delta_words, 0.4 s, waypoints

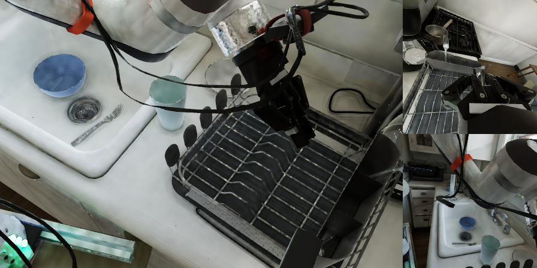R 162 477 318, 51 57 -64, -55 -35 -76, 22. Camera 756, 0 83 56, 100 0 0

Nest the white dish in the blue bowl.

R left 117 down 16 away 128 tipaway 21 cw 21 tipright 6 open 6
